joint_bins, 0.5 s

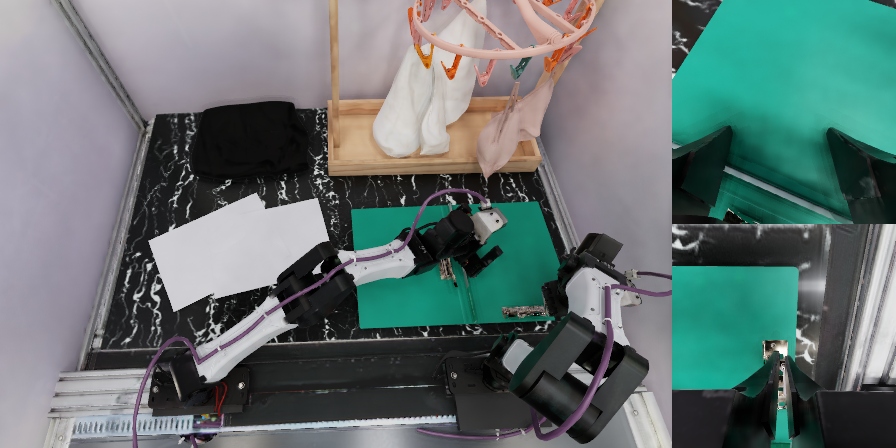R joints -41 65 31 -40 18 46, 124 -454 45, -1 -41 -91, -100 -1 1, 6. L joints -64 155 122 7 4 0, 298 -330 22, 34 -84 -43, -92 -38 2, 91. Camera -104 20 899, 48 -1 -88, -4 -100 -1

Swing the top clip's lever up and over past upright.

128 128 128 128 128 128 0 128 128 128 129 129 127 255
